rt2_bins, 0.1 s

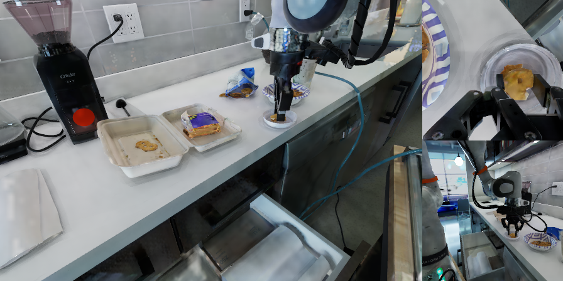R 408 -59 24, 0 0 -100, -49 87 0, 35. Camera 239 466 301, 52 -65 -56, -81 -58 -8

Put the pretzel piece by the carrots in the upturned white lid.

0 128 128 128 128 128 128 254
